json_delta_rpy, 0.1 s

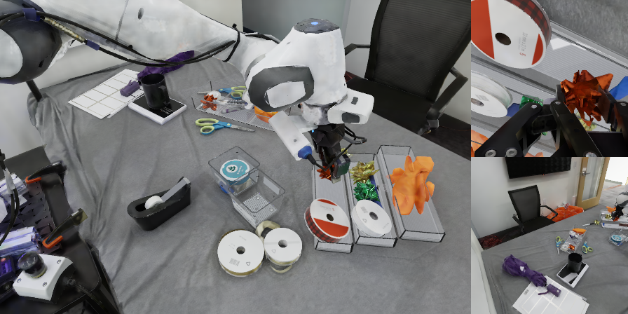R 719 -419 94, 15 -15 -98, 36 93 -9, 39. Camera 269 -721 619, 40 62 -67, 81 -58 -6

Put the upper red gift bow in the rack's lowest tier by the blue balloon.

{"arm": {"position": {"x": -1.3, "y": -2.4, "z": -7.6}, "rotation": {"roll": 0.1, "pitch": 0.1, "yaw": 0.0}}}
